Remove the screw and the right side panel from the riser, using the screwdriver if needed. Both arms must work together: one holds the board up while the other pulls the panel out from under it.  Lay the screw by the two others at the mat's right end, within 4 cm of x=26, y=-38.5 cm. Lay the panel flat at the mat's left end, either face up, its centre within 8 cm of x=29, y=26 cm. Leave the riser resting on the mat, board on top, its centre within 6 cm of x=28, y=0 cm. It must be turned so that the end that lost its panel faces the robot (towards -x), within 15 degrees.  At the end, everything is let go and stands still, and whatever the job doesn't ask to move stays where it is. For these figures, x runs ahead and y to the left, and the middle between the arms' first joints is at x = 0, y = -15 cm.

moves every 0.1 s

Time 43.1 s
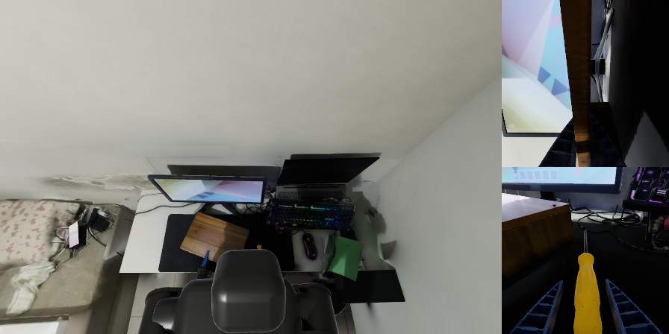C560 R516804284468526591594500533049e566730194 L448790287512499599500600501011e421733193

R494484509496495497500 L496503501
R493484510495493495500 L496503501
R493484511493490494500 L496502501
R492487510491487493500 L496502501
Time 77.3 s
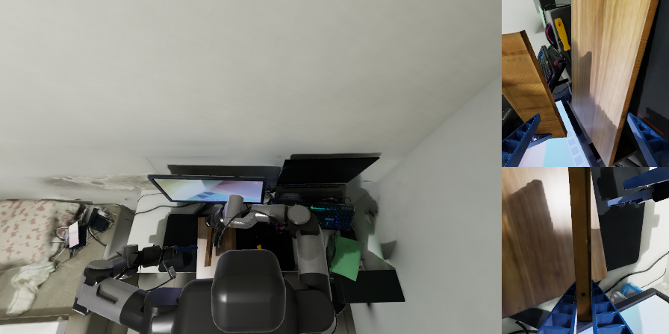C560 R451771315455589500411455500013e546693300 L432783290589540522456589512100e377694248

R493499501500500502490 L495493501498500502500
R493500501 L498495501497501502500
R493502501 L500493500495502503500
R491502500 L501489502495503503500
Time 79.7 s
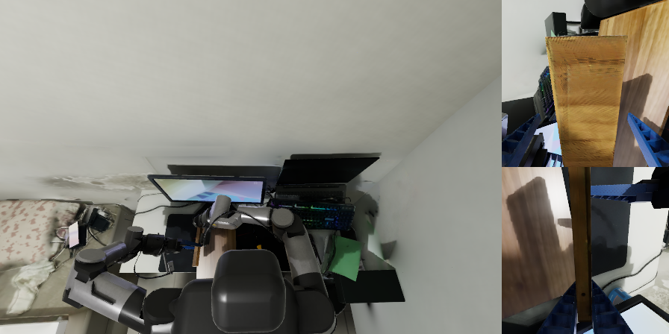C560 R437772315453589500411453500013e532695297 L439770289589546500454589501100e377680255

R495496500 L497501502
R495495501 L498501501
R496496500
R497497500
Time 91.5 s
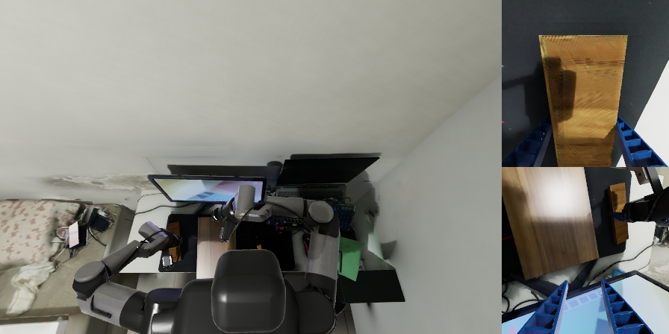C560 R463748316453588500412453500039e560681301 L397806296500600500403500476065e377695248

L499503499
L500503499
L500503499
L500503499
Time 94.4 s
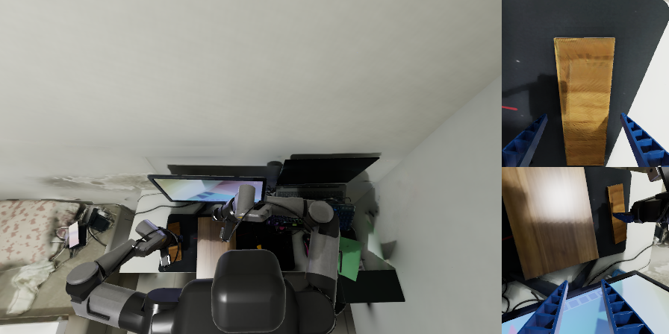C560 R463748316453588500412453500039e560681301 L398797296501600500403501476084e375688246

L499455502
L499464502
L499474502
L499486500
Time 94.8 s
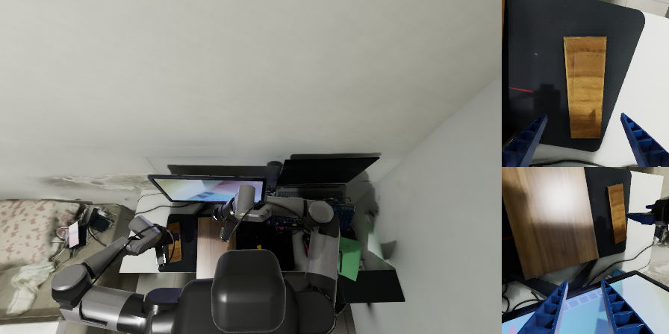C560 R463748316453588500412453500039e560681301 L397784296500600500403500476084e373679245

L499493501
L500498500
hold
hold
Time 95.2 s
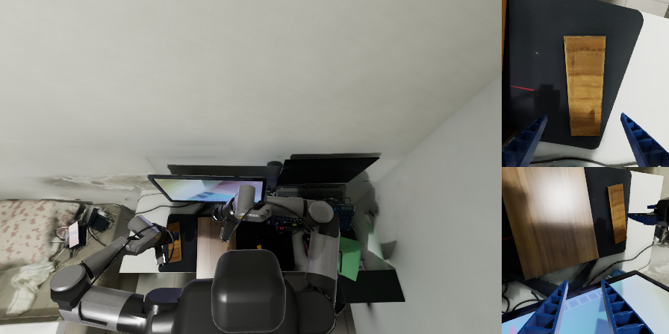C560 R463748316453588500412453500039e560681301 L397783296500600500403500476084e373678245

hold
hold
hold
hold
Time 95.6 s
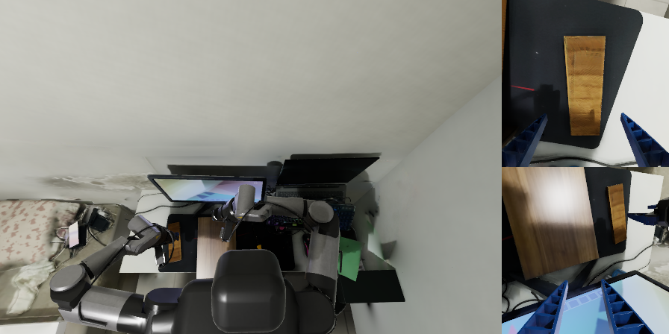C560 R463748316453588500412453500039e560681301 L397783296500600500403500476084e373678245

hold
hold
hold
hold
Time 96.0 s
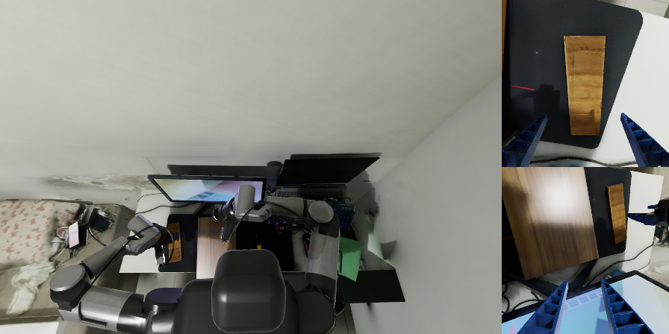C560 R463748316453588500412453500039e560681301 L397783296500600500403500476084e373678245

done
